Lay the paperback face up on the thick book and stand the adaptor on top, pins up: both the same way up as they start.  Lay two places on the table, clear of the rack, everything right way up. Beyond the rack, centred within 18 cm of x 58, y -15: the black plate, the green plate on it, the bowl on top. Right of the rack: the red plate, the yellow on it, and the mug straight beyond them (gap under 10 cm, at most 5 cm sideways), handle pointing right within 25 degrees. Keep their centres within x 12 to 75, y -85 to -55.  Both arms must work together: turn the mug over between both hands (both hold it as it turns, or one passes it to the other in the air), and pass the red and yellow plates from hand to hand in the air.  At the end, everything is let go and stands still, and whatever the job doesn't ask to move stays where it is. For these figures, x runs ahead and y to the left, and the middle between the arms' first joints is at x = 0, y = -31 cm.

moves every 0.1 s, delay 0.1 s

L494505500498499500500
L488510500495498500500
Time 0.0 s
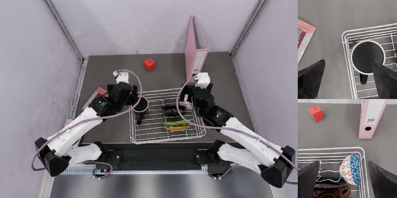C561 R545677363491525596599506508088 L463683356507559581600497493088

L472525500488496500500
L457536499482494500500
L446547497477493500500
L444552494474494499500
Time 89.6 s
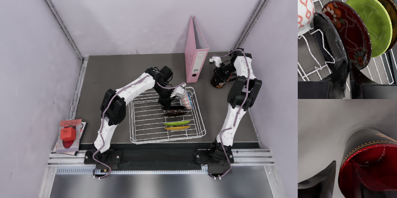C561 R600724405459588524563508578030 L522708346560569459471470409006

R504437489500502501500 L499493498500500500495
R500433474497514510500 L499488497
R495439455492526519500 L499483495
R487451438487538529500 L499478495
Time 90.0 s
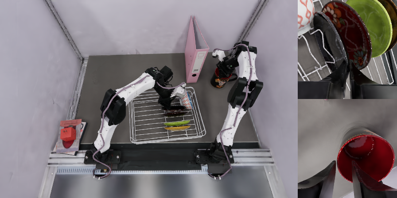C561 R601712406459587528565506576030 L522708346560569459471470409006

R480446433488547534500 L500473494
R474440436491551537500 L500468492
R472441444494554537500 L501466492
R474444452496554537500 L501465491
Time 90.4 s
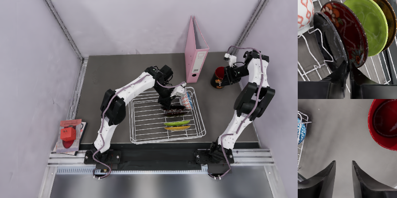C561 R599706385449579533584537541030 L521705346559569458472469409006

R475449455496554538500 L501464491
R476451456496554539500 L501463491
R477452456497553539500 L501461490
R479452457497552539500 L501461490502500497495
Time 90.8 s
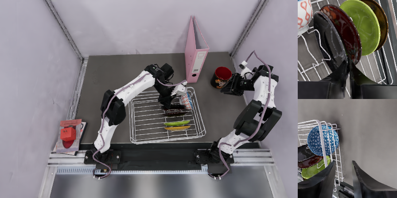C561 R593698368450567555577564492030 L521701344558570458472468409006

R480453458498551538500 L501462490502500497495
R482459465499544535500 L500460491502500497495
R483465470499538532500 L499456491502500496495
R487473480500528526500 L497443488503502489495
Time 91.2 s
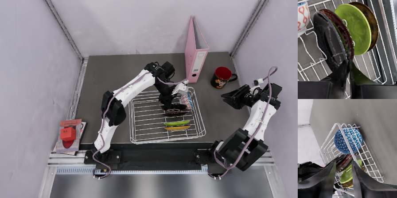C561 R588689354464556575543581460030 L522695342558570457473467410006

R490479486500521521500 L493435486502503483495
R493485493501512514500 L488432504514501481495
R494488496501507509500 L484424522526498478495
R495490498502503506500 L481440550538493485495
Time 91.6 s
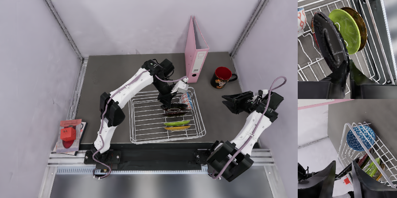C561 R587685350471552580520585452030 L520687340560567457470469410006

R495491498503502504500 L481461573546488492495
R495491498503502503500 L483491587547484502495
R495491498503502503500 L485512594545482509495
R496491498503501501500 L485520597543481511495
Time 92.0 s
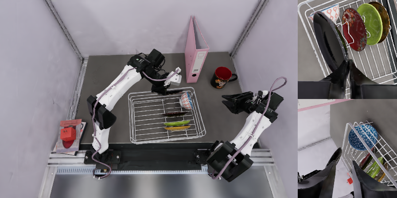C561 R586685350471551581516586451030 L514681355566573485478500402006

R497493499 L485519599542481511495
R499497499 L485522601540481511495
L485525601539480512495
L485526601538480512495
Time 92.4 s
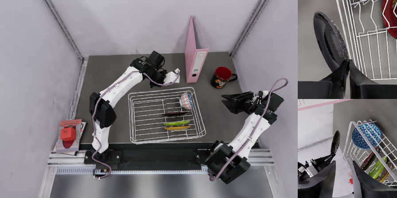C561 R585682349471549582515587453030 L510694376554583515490524403006

L485525600537479512495
L484520600538479511495
L483516601539478511495
L481513598540478510495
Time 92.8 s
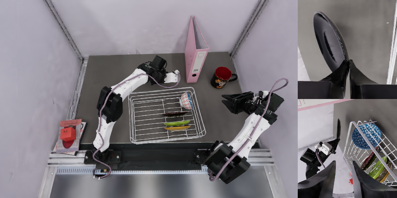C561 R585682349471549582515587454030 L506712398537584540499543410006

L480510596540478510495
L483506580536482507495
L487499566532485504495
L493483550528489500495
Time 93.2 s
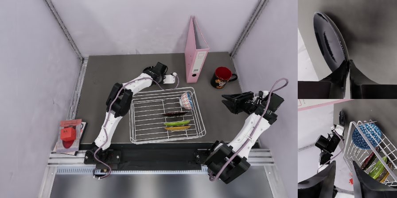C561 R585682349471549582515587454030 L501732416519578559503560420006

L497475538523492498495
L496471529519493498495
L495470524516494498495
L494470522515494499495
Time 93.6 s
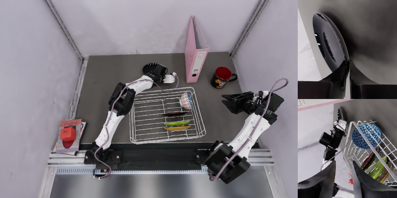C561 R585682349471549582515587454030 L501735422518572567505567426006

L494470521514494499495
L494470520514494499495
L493470520514494499495
L494472519513494499495
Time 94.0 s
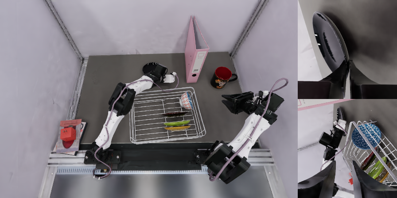C561 R585682349471549582515587454030 L501735423517570569506569428006

L495475515510495499495
L496480511507496499495
L498484507505498499495
L501486505503499499495
